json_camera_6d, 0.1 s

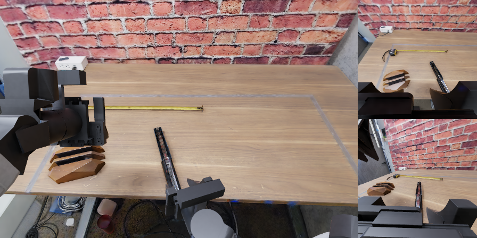R -1 180 571, -34 -60 72, 94 -17 30, 59. L -213 42 513, 4 -11 99, 100 -2 -4, 74. Camera 624, -2 -69 -72
{"right": {"position": [-0.001, 0.180, 0.571], "rotation": [0.053, -0.781, -0.622, 0.938, -0.175, 0.299], "gripper": 0.059}, "left": {"position": [-0.213, 0.042, 0.513], "rotation": [-0.020, -0.994, -0.106, 0.999, -0.016, -0.045], "gripper": 0.074}}

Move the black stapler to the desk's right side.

{"right": {"position": [0.002, 0.202, 0.586], "rotation": [-0.006, -0.788, -0.615, 0.942, -0.211, 0.260], "gripper": 0.061}, "left": {"position": [-0.213, 0.042, 0.513], "rotation": [-0.020, -0.994, -0.105, 0.999, -0.016, -0.045], "gripper": 0.074}}
